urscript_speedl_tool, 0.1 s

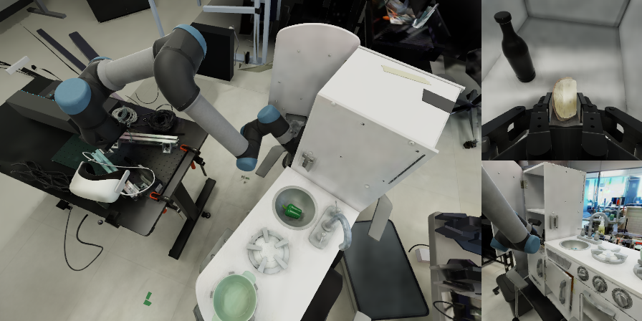R 286 849 502, 66 67 -35, -46 -1 -89, 30. Camera 802, 0 86 52, 100 0 0

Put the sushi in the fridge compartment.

speedl(in_tool([0.000, 0.000, 0.000, -0.02, -0.01, 0.00]), a=5)
rq_move(242)
